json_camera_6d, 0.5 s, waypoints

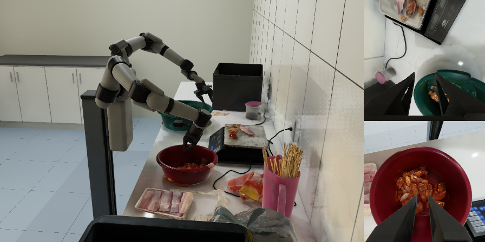R 20 128 1713, -43 79 44, 31 -33 89, 25. L 155 -113 2168, 39 88 27, -89 44 -15, 44. Camera 847, 0 -94 -34
{"right": {"position": [0.020, 0.128, 1.713], "rotation": [-0.847, -0.522, 0.099, 0.305, -0.326, 0.895], "gripper": 0.025}, "left": {"position": [0.155, -0.113, 2.168], "rotation": [0.248, 0.184, -0.951, -0.887, 0.437, -0.147], "gripper": 0.044}}

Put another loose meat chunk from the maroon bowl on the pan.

{"right": {"position": [-0.036, 0.224, 1.694], "rotation": [-0.880, -0.430, -0.203, -0.044, -0.351, 0.935], "gripper": 0.026}, "left": {"position": [0.155, -0.113, 2.168], "rotation": [0.248, 0.183, -0.951, -0.887, 0.437, -0.147], "gripper": 0.045}}
